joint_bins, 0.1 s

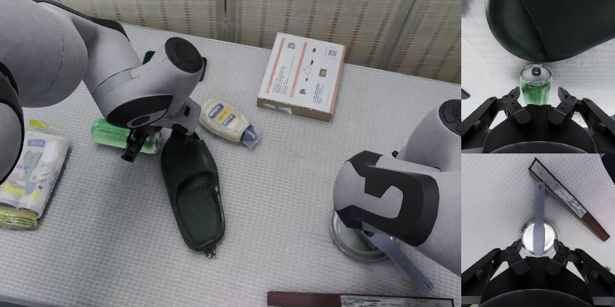R joints -7 6 5 -145 -1 151 84, 461 -260 98, 0 0 -100, -77 64 0, 72. L joints 3 29 -7 -122 43 136 3, 534 271 28, -5 43 -90, -100 -5 4, 85. Camera 106 -64 867, 47 13 -87, 26 -97 0

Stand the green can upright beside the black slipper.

128 128 128 128 128 128 128 216 129 128 127 128 128 128 128 135
